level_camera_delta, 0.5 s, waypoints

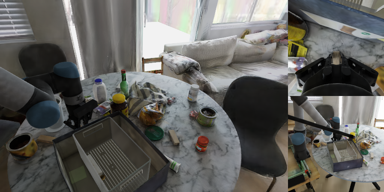R -263 528 509, 1 100 0, -57 1 -82, 23. Camera 557, 1 57 82, 100 -2 0

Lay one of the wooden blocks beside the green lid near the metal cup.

R499503498500501501513
